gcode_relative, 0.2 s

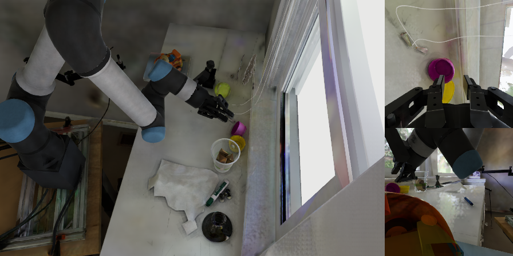R 640 151 91, 82 -21 -53, 51 -13 85, 30. Camera 567 -425 933, -4 52 -85, 100 8 0

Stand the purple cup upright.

G91 G1 X13.0 Y-3.4 Z-9.1 A-0.3 B-0.5 C-0.4 S24.3
